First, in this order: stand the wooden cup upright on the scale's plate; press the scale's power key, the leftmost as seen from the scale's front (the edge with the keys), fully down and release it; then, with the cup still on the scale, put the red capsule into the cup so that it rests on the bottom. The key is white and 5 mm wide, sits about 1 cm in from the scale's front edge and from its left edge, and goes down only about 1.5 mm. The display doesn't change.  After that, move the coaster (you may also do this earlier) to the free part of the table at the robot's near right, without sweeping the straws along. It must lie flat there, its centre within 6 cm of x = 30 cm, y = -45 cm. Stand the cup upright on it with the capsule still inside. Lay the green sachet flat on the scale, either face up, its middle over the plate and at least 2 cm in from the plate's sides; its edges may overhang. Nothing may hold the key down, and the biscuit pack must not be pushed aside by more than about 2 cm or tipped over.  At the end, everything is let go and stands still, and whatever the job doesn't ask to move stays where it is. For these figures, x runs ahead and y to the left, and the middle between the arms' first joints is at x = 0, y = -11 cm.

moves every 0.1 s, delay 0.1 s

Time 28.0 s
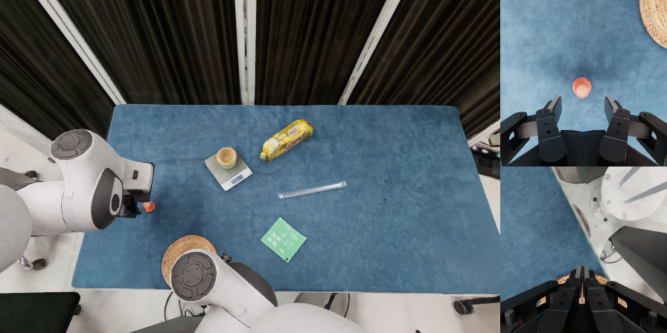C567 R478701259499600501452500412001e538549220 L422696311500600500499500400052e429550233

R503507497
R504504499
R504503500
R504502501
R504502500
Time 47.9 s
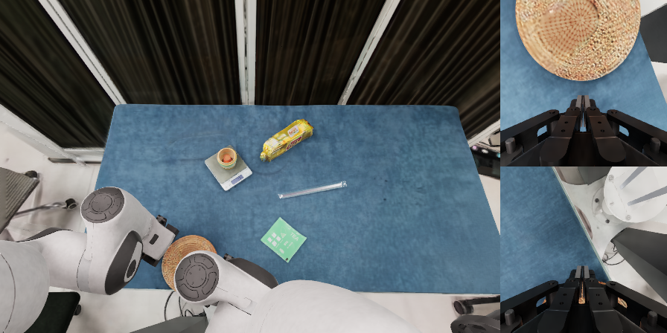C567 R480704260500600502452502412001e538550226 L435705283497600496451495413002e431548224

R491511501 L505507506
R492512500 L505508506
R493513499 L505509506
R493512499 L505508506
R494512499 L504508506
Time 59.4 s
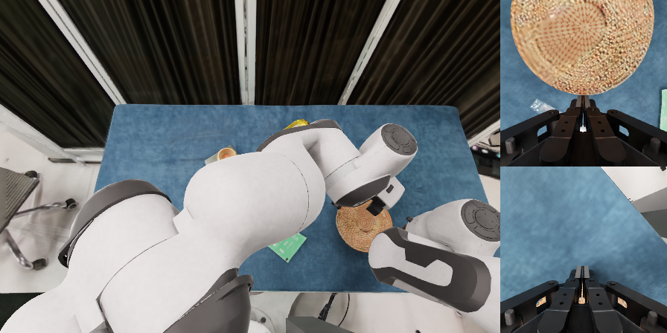C567 R594701281503600503428504430001e564547220 L562699313496600497430495428002e476580257

R498510512502497498499 L522518482
R498512511501497498499 L521519481
R498512511501497499499 L521519481
R497509511501497499499 L521517481
R497506512501497499499 L521514482
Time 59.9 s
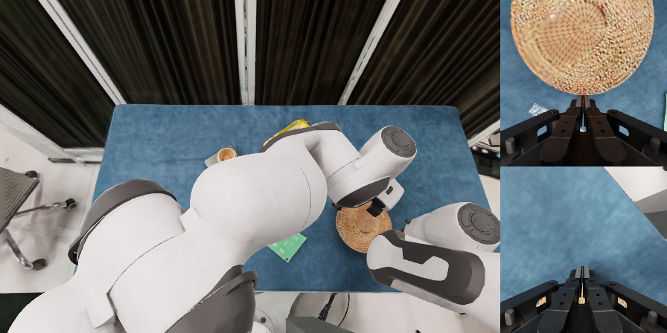C567 R595704280503600503429504430001e565548223 L563702312496600497431494428002e477582258

R497503513501497499499 L521512483
R497502514501497499499 L521510484
R497501514502498499499 L521510484
R497501514 L520510484
R496501513 L520510483
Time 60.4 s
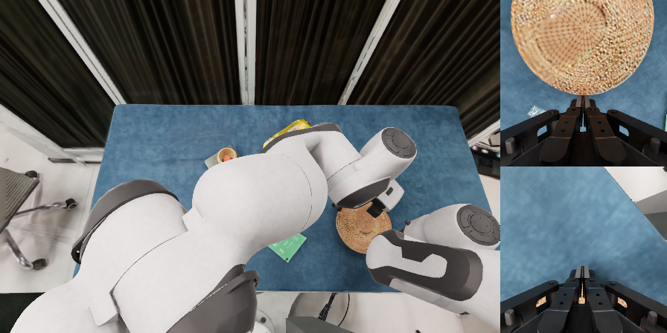C567 R595704280503600503429504430001e565548224 L563702312496600497430494428002e477582258

R496502513 L520511483
R496502513 L519511483
R496504513 L519514483
R496506513 L519517483
R496508513 L519518483
R495509513 L520520484
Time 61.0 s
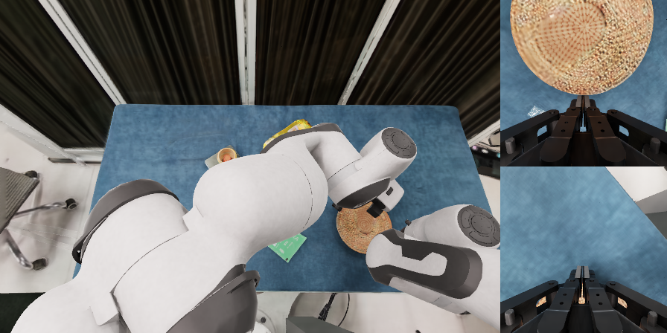C567 R595705280503600504429505430001e565549225 L563703312495600496431494428002e478583258

R494510513 L520521484
R494510514500497499499 L519521485
R493510514500497499499 L519521486
R493510515501497499499 L519521487
R494509515 L519520488
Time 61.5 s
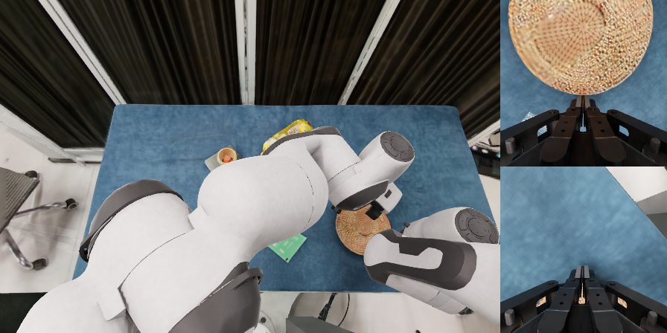C567 R595707279503600503429505430001e566549228 L563706311495600495431493428002e478584259

R494510516 L520521487
R495510515 L520522487
R495510515 L521521486
R496509515 L521520486
R496509515 L521520486
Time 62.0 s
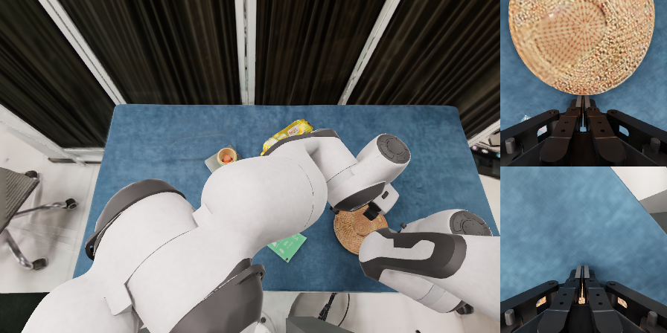C567 R595710279503600504429505430001e567550232 L563710311495600495431493428002e479586260

R496508515 L521519486
R496508516 L520519486
R496509516 L520519486
R496509516 L520521486
R496510516 L520523486
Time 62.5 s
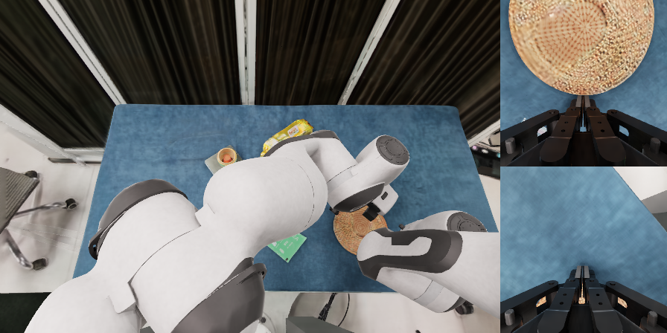C567 R595711279504600504429505430001e567551234 L563710311495600495431493428002e479587260

R500500500500500500499 L500500500500500500499
hold
hold
hold
R503499497 L497502501
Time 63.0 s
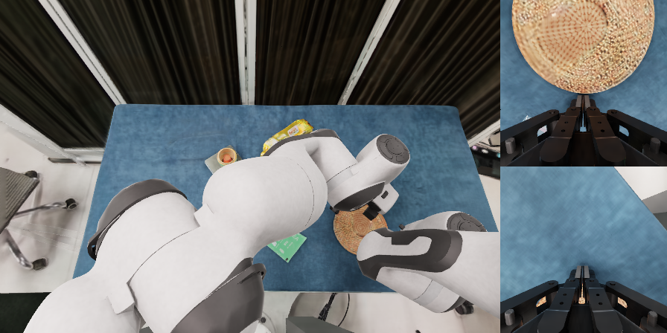C567 R595711279504600504429505430001e568551234 L563709312495600496431494428002e479586260

R506498494 L494502503
R508492492 L491496506
R511486489 L489490507
R509467488 L489470506
R505449489 L490452503
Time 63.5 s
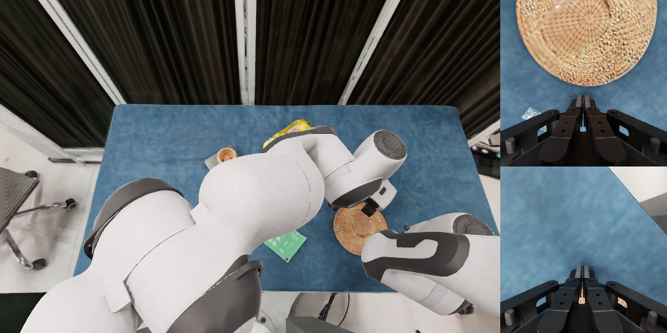C567 R599707278504600504429505429001e566550227 L561705316496600496431494428002e477584259

R500454492 L492458499
R496465495 L493471495
R494482494 L494488492
R494494493 L494502490
R496500492 L494507491497501501499
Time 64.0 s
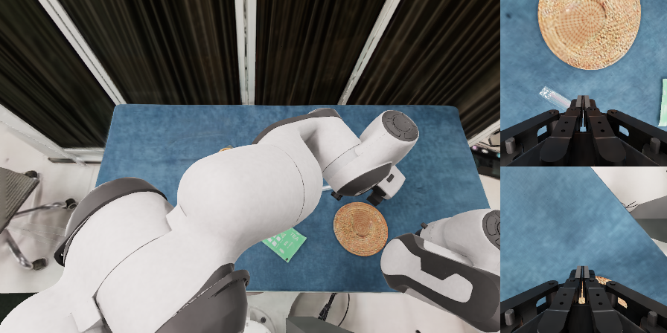C567 R599697277504600506430507429001e563547212 L561695317495600497431495428002e475580258

R498502494 L495507492
R499501496 L497504495
L499501498
hold
hold
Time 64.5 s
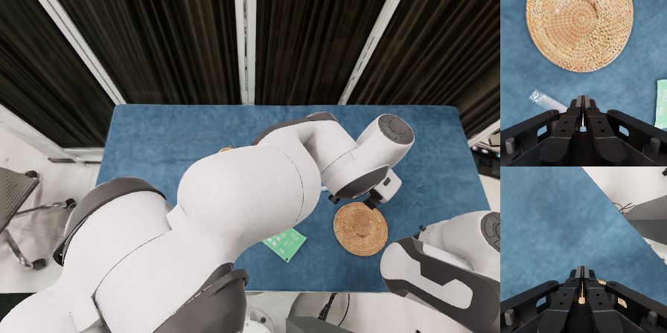C567 R598697276503600504429505430001e562546211 L559697315495600495431493428002e475579258

hold
hold
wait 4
R494480503500500500514 L494477500
R489459507500500500509 L488455499
R478456515500500500517 L475451497
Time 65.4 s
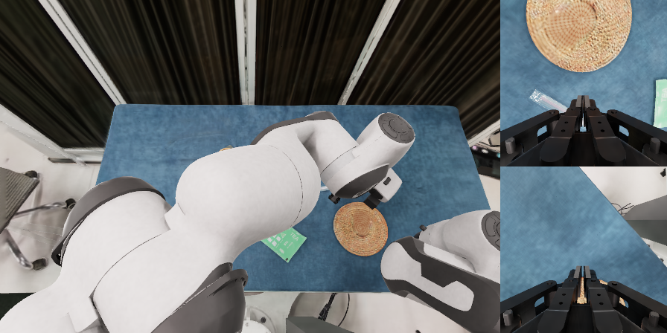C567 R597693276503600502429503430013e560547206 L559691315495600494431492428002e472576256

R469459523502500500508 L463455494
R462470525502500500507 L453467490
R468484518 L460483489
R467493519500500501510 L457491488
R466498521499501501511 L456495487
